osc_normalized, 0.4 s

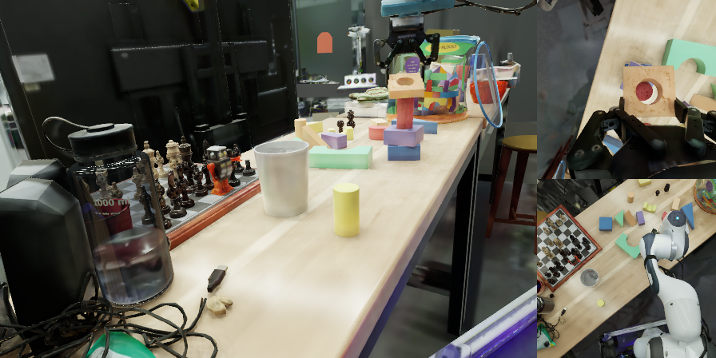R 483 -138 186, 1 0 -100, 70 71 1, 73. Camera -102 564 263, 84 -44 -32, -49 -86 -11

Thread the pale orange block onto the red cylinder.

[0.029, -0.026, -0.046, 0.000, 0.000, 0.000, 0.24]
